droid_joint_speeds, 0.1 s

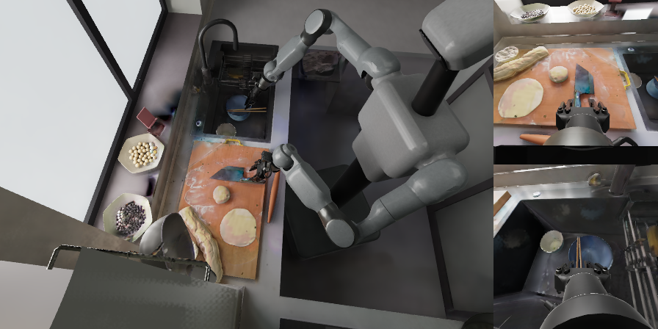R joints 19 13 -113 69 115 -4 -10, 419 -628 130, 49 -1 -87, -21 -97 -10, 34. L joints 5 -78 50 -85 -108 35 -68, 522 -118 272, 48 -19 -86, -34 -94 2, 50. Camera 660 370 1468, -10 -41 -90, -97 24 0

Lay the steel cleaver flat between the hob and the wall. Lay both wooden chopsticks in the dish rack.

[-0.13, -0.07, 0.24, 0.03, -0.13, -0.07, 0.02, 0.62, -0.10, 0.01, 0.13, 0.00, -0.09, -0.09, 0.07, 0.45]
